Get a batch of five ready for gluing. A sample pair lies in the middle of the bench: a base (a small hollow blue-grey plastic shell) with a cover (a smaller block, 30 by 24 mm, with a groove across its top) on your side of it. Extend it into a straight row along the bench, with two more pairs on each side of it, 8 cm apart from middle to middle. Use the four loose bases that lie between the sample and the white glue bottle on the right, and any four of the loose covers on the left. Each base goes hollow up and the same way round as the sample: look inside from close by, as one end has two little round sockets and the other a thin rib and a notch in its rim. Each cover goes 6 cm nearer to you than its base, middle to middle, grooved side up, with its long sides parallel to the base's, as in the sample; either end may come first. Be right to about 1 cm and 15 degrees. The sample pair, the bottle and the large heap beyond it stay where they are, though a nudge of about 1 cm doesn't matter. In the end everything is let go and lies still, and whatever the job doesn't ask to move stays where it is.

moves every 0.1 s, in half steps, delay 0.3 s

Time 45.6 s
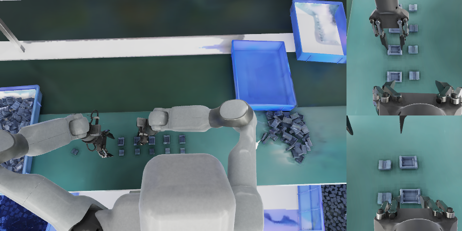C566 R453825358458591498497501600043e562707341 L430804343534594502504500400089e376666293

hold
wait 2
R500502500500500500514
R500502500500500500511
R502502500500500498509
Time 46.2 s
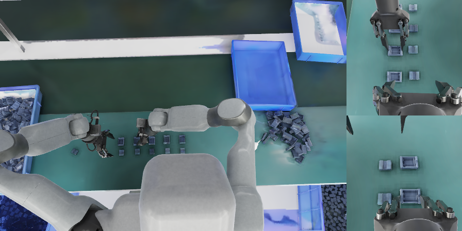C566 R453825358458591498496500600043e560705341 L430804343534594502504500400089e376666293

hold
R496498500
hold
hold
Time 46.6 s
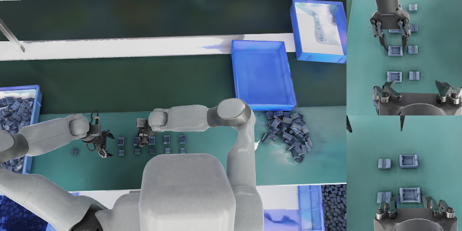C566 R454825358459591498496500600053e560705341 L430804343534594502504500400089e376666293

R498482498
R500466498
R504446504
R513436513e512436499
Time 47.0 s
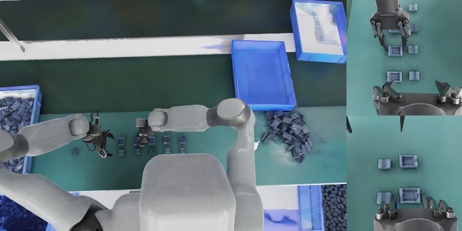C566 R454825358459591498497500600053e560703341 L430804343534594502504500400089e376666293

R530430530e518422495
R548430541
R561430552502500500536
R567430556502500500536
